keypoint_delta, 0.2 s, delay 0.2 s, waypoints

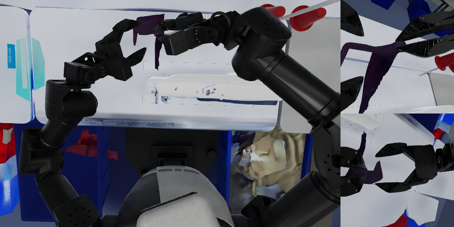R -33 837 71, -63 78 3, -24 -23 94, 9. L -87 905 68, 64 65 42, 14 44 -89, 78. Camera 1176, 0 98 -20, 100 0 0

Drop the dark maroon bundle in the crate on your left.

R500500500498498509502503491 L514514507494479539507518460
